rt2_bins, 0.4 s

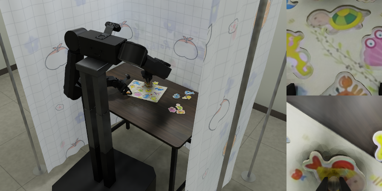R 616 2 42, 10 6 -99, 66 -75 2, 11. L 459 81 19, 60 -39 -69, -55 -83 -1, 81. Base. Camera -1027 -972 1217, 70 43 -56, 53 -85 0

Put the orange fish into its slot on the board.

0 124 127 122 128 130 128 255 128 128 128 128 128 128 50 128 128 128
